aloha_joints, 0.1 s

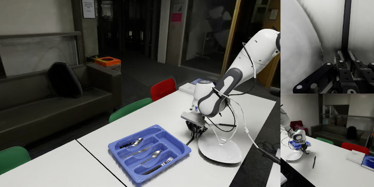R joints -11 30 3 -127 -3 157 84, 538 -73 20, 0 0 -100, 100 0 0, 11. Camera 205 782 668, 61 -68 -41, -73 -68 3
[-0.194, 0.521, 0.057, -2.217, -0.046, 2.748, 1.471, 0.13]

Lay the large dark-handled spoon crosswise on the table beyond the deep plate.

[-0.194, 0.521, 0.056, -2.217, -0.046, 2.748, 1.471, 0.03]
